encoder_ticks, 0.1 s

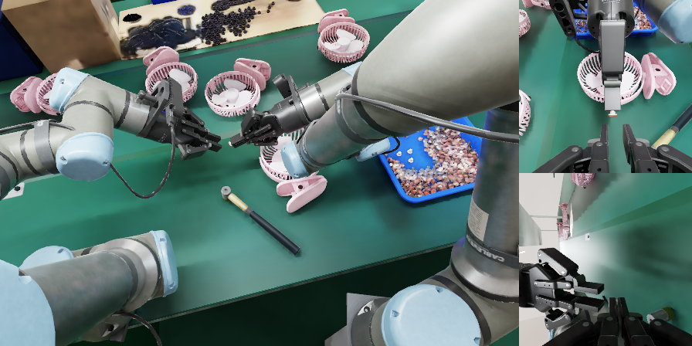R joints -58 -116 -129 2 155 31, 366 47 143, -28 88 -39, 12 -37 -92, 5. L joints -70 -66 -146 -59 46 92, 348 93 154, 22 -67 -71, -95 -31 0, 19. Camera -76 -102 738, 51 12 -85, 12 -99 -7
1386,732,582,2073,3808,2396,5,1256,1298,385,1378,2576,3099,19

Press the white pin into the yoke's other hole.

1386,732,581,2074,3807,2396,0,1249,1286,383,1398,2576,3090,20
